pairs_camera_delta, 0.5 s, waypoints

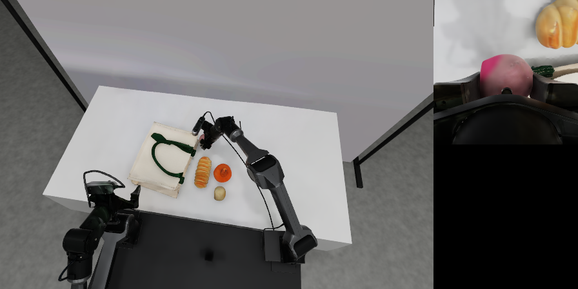R -53 -17 1156, -38 29 88, -47 76 -45, 54. L -318 145 823, 12 -46 88, -99 -14 7, 99. Camera 1086, 2 -49 -87

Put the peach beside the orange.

R: position x=+100 y=+13 z=-16 rotation rx=-0.5 ry=+0.4 rz=-0.1 grip=-6 | L: position x=+0 y=+0 z=+0 rotation rx=+0.0 ry=+0.1 rz=+0.0
